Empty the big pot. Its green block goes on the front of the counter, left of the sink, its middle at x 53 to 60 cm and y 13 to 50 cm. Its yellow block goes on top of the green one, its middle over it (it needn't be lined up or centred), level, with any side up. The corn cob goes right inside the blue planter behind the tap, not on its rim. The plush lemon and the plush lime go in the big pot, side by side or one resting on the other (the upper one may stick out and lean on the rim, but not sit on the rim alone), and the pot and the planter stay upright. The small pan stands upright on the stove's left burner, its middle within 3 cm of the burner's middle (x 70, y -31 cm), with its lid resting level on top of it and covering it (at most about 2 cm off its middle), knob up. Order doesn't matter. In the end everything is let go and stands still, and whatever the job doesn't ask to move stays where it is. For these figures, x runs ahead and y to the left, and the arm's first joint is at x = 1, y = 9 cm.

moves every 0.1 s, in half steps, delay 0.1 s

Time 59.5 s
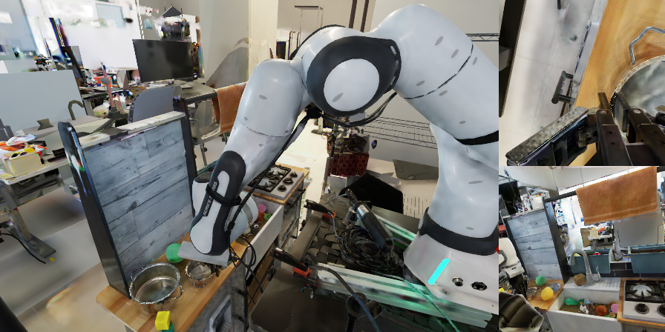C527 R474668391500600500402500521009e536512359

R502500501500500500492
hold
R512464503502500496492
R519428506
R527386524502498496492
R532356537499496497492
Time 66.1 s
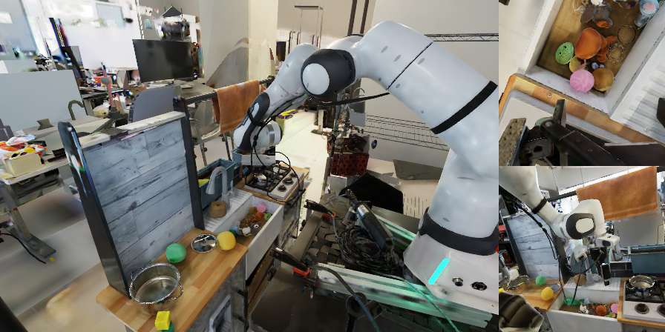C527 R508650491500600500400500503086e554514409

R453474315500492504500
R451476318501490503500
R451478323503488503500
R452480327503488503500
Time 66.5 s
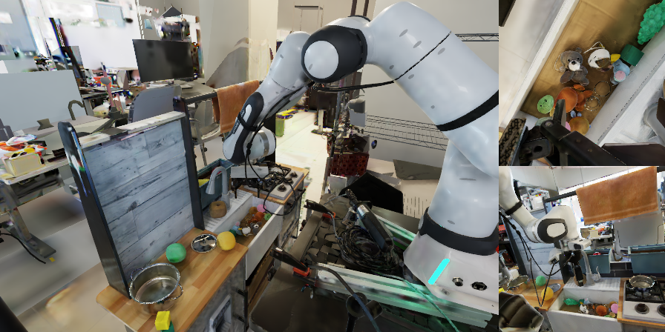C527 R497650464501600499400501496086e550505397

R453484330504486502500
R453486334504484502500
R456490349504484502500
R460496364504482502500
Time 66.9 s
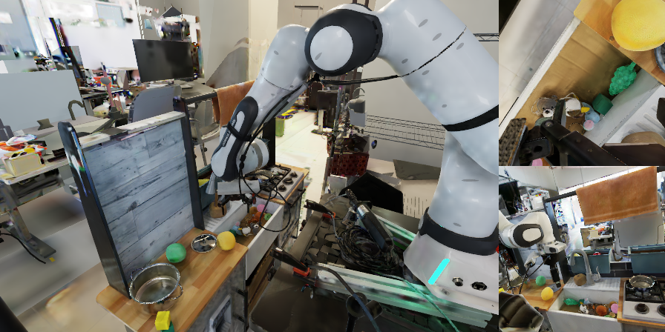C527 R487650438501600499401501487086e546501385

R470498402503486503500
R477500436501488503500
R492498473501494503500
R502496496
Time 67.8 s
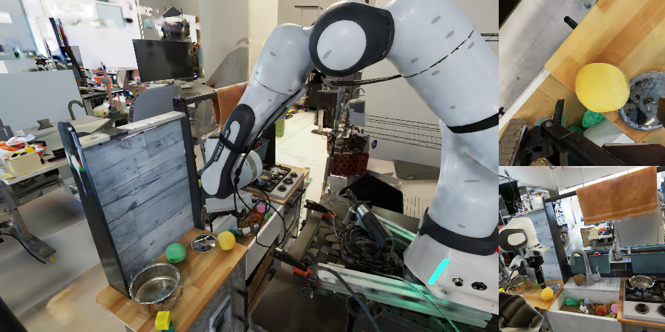C527 R480651422500600499402500478086e543501377

R507496499
R505494498
R503494497
R500494496
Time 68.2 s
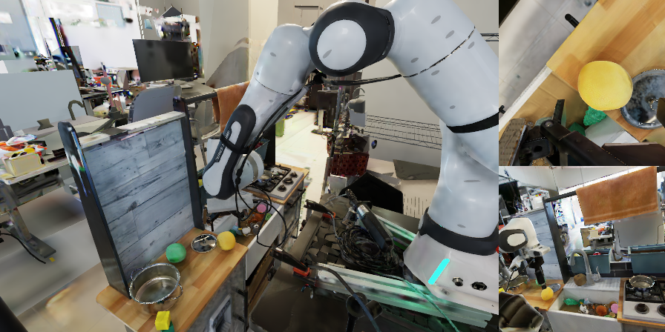C527 R481651422500600500402500478086e543500377

R500496496
hold
hold
hold
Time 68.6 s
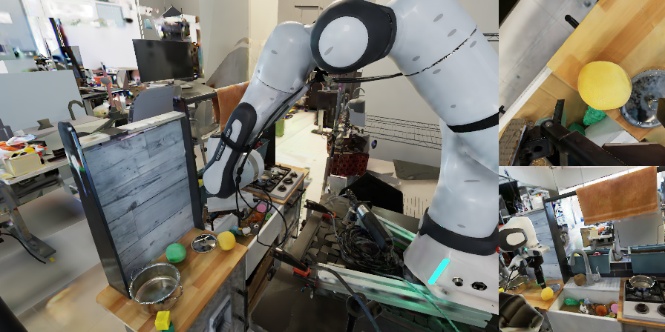C527 R481651422500600500402500478086e544500377

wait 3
R489530506499498502500
R481560509498498504500
R480586511
R481606514
R483600515
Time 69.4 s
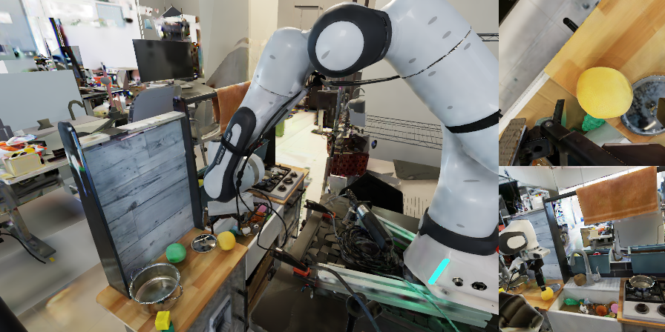C527 R481655421499600499402499478086e543503378

R484586513
R487554510502500501460
R492526508503500499460
R490512509500500500460
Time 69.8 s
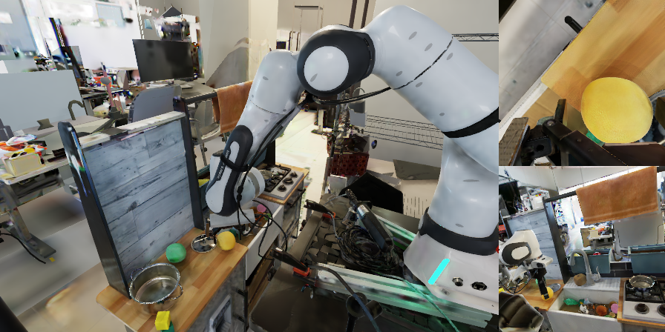C527 R482665421500600499403500478079e540510381

R488508508502500501460
R488508508500500500460
R491508507500500500460
R491508507500500500460
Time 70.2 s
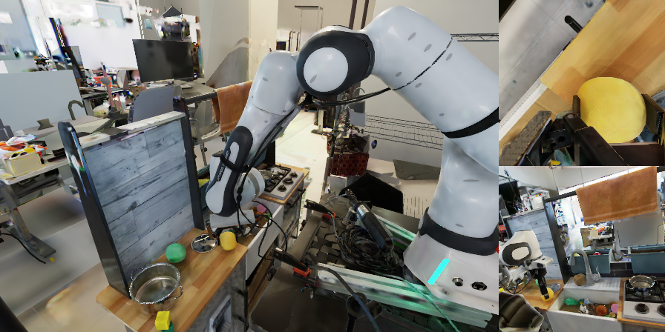C527 R481665421500600500403500478058e540510381

R491508507500500500460
R497476503502500496490
R507444499502500494490
R494406473501496494490
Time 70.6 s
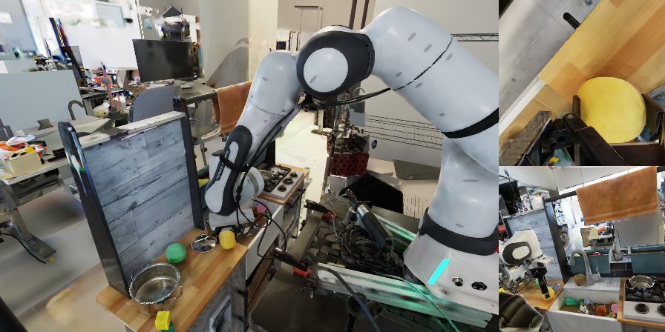C527 R481664423500600501403500477058e540509380

R481374448496492494490
R443388409492490494490
R418414381491488496490
R404454362492490494490
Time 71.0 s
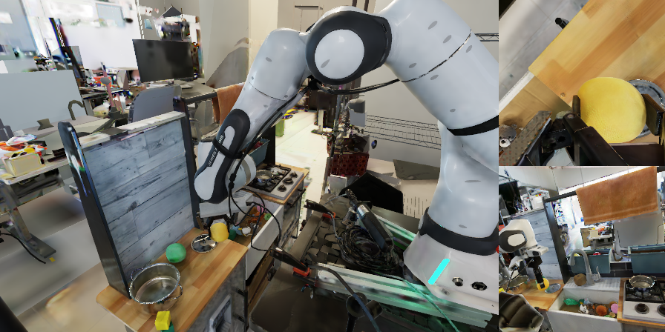C527 R473651416501600499404500472058e541503373

R398488357494490493490
R397506359496492494490
R396516367499494493490
R394520375501494494490
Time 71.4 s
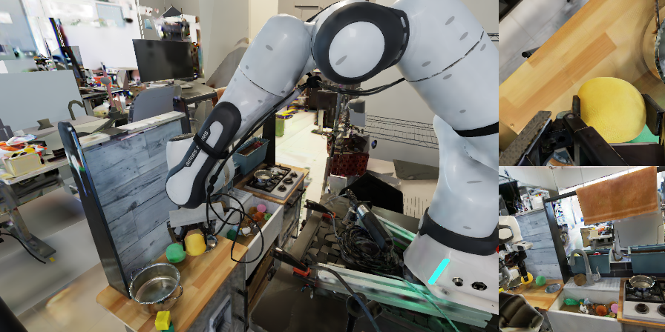C527 R457645393501600494406499465058e540503365

R391522378501494494490
R400530392500492496490
R408538404498490495490
R431562442499494497490
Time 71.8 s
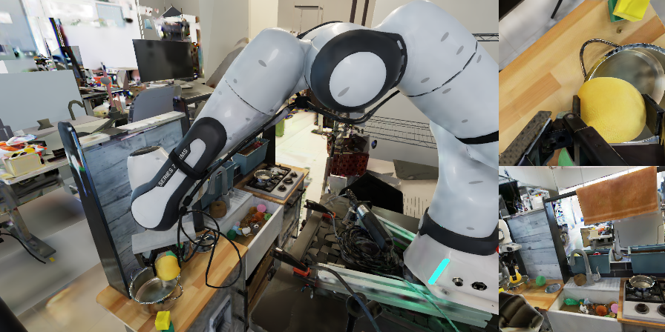C527 R443646372503600492408499460058e536512358

R448580474500498500490
R468594499500502500490
R481596509498506499490
R485582511497506501490
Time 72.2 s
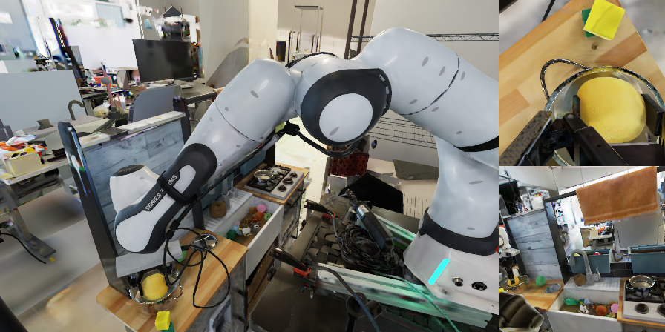C527 R437655366504600491410499457058e532523356

R485564509497506501490
R491534507500504500490
R494512504502502501490
R496502500502502501514
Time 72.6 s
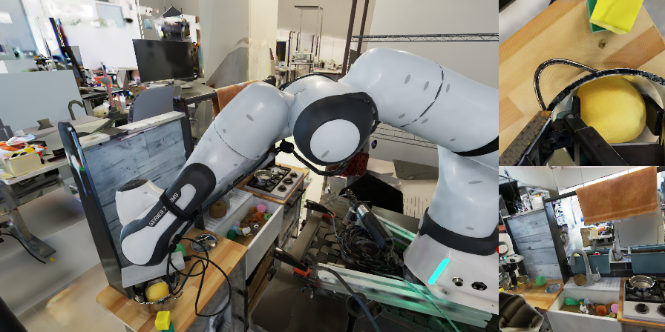C527 R437664367504599490410500457058e531531358

R497502501503502499512
R497502501503502499512
R497502501503502499506
hold
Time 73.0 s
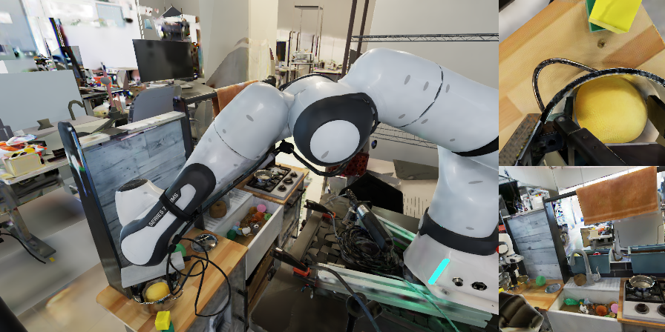C527 R437664367504599490410500457070e531531358

R499504502
R499504502
R500504500
hold
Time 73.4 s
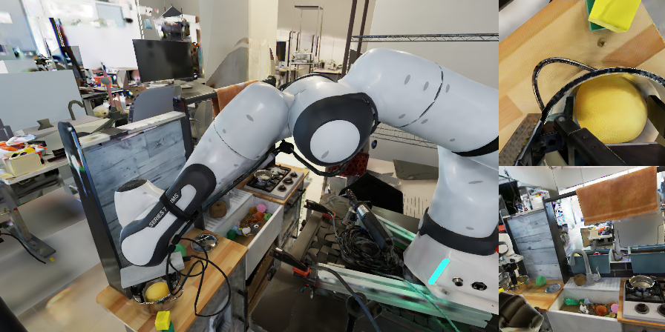C527 R437664367504600491409500457070e531531358

hold
hold
hold
hold
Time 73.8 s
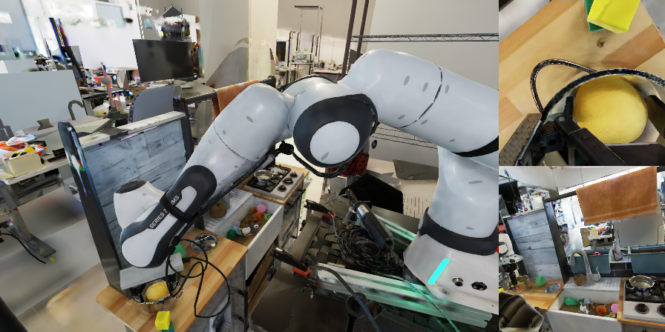C527 R437664367505600492409501458070e531531358

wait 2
R507470503501500498500
R518442503503498497500
R515422515506494501500
R516406524509490504500
R527414566515482511516
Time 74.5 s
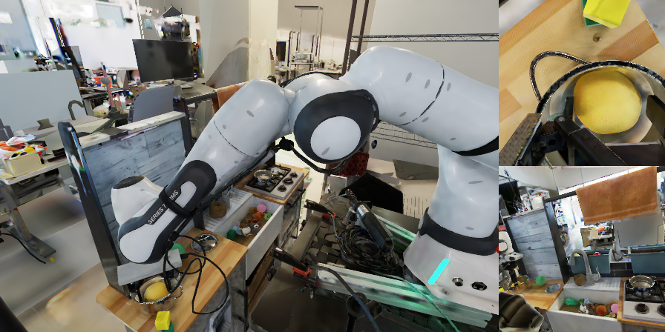C527 R435660368503600493410500457070e531529358

R539432603517474516516
R547456640523466523514
R553474662524462525505
R547486657525462524500
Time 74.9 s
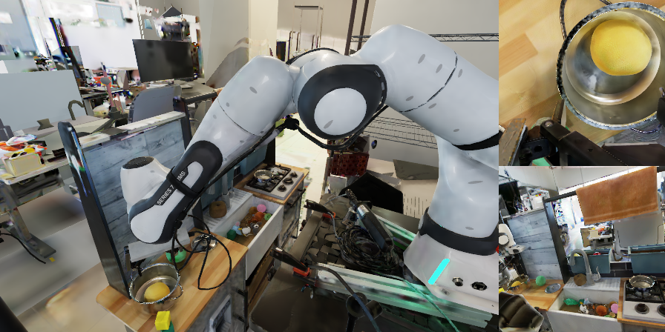C527 R435652383495600502415497447086e533520361

R537492644523464523500
R522488603518472519500
R509486567512478514500
R506484527508486508500
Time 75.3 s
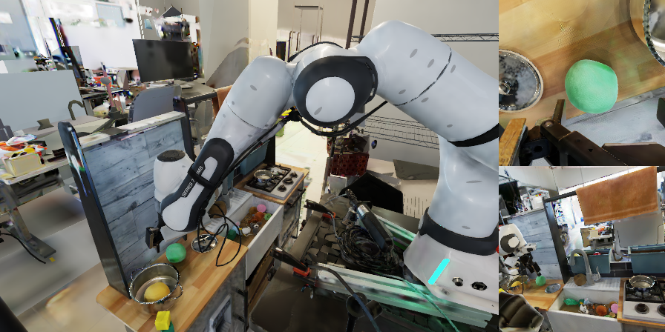C527 R437653406483598512423494436086e534518368

R505484504504490506500
R507486494503492503500
R509488495503492503500
R510488498503492503500
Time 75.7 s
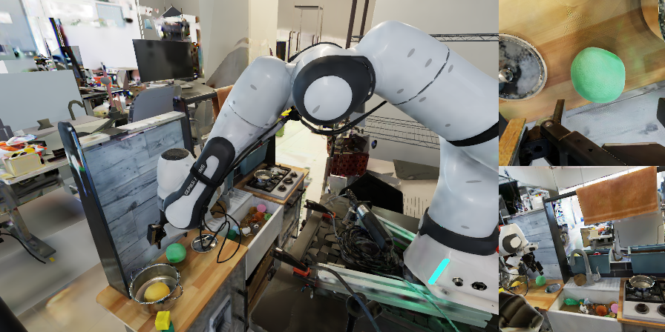C527 R437652408481597512425494434086e534518369

R511488500503494503500
R513488499
R514490497
R512490497
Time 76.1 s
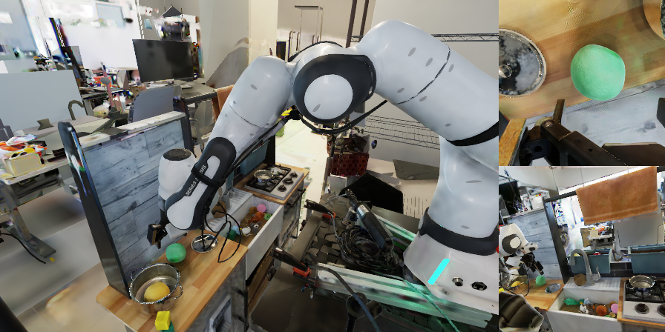C527 R437652408479597513427494432086e535517369

R509492495
R505496498
hold
hold
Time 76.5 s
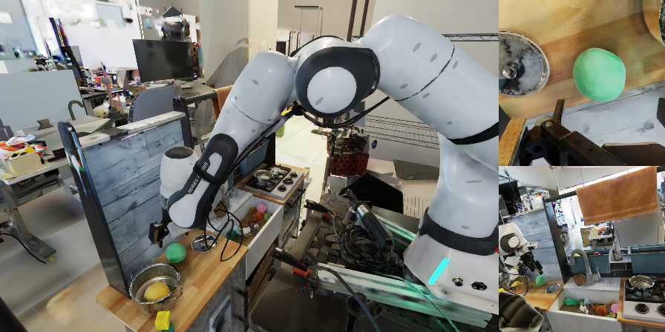C527 R438650408479597513427494431086e535515369

R497504503
R497504503
R497504503
R495504502
R495504502
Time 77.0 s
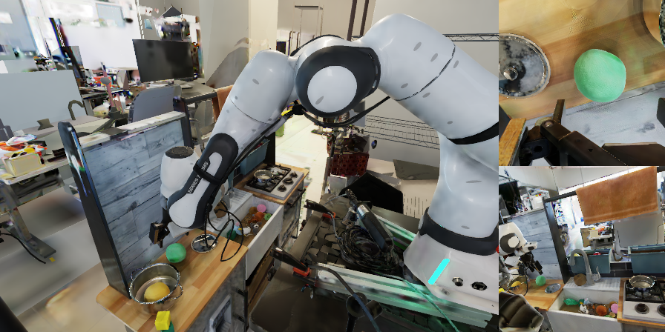C527 R439650408480597513427494432086e535515369

R495504502
R496504500
R486532503499498502500
R479562504498500504500
R477584503
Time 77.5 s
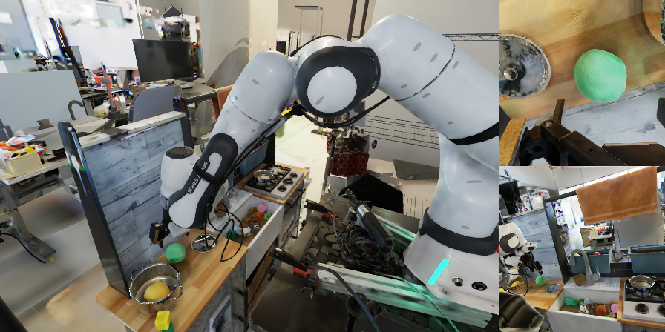C527 R439651408480597513427494432086e535516369

R477600503498502506500
R481590503
R483574504
R488540503497500501460
